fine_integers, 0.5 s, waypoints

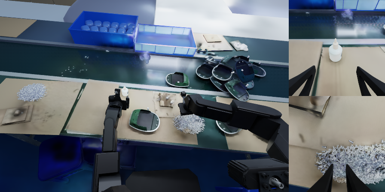R 451 -90 59, 4 2 -100, 10 -100 -1, 21. L 560 297 99, 90 -16 -41, -17 -99 0, 74. Camera 91 206 775, 57 -6 -82, -5 -100 5
45061,-9019,5909,-31221,-1541,-587,2103,55978,29726,9893,25476,-2169,16547,7381

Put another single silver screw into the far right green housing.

46314,-5872,4463,-31273,-2087,-651,2226,56000,29726,9867,25480,-2177,16546,7445
